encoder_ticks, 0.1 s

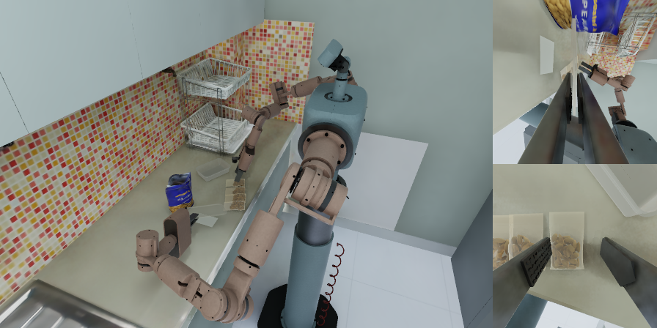R joints -28 79 14 -94 46 88 55, 431 -121 45, 32 13 -94, 36 -93 -1, 65. L joints -107 -42 122 -88 -123 62 -6, 431 295 129, 11 -94 -33, 15 -31 94, 5. Camera -70 995 951, 31 -76 -56, -93 -38 0
1730,2947,2207,979,2577,3047,2679,65,829,1574,3441,1049,643,2759,1980,5

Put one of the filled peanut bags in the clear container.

1738,2953,2192,981,2582,3038,2692,66,829,1574,3441,1049,643,2759,1980,0
